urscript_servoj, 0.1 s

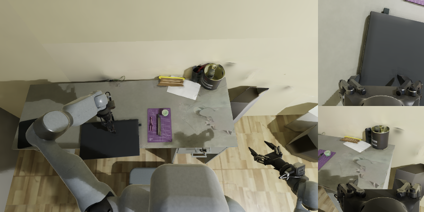R joints 41 -56 -65 123 55 -34 -52, 288 -462 233, 75 29 -60, 35 -94 -2, 89. L joints 125 54 -51 -83 -63 19 48, 449 303 20, -14 -14 -98, -96 -24 18, 89. Camera 47 17 1242, 41 1 -91, 1 -100 -1
servoj([0.7190, -0.9721, -1.1309, 2.1481, 0.9654, -0.5892, -0.9021]) # right
rq_move(0) # right
servoj([2.1815, 0.9409, -0.8960, -1.4531, -1.1042, 0.3359, 0.8452]) # left
rq_move(0) # left

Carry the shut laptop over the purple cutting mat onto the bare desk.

servoj([2.2133, 0.9637, -0.9005, -1.3839, -1.1083, 0.3149, 0.8984]) # left
rq_move(1) # left
